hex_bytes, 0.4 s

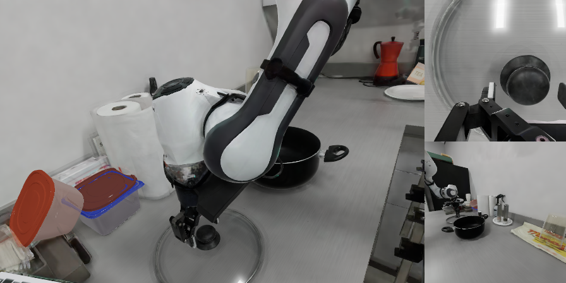R -76 427 398, 0 100 5, -64 4 -77, 73. Camera 478, -6 45 89, 99 13 0

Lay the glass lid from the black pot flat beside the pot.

7EE7E94F18047FB80F008
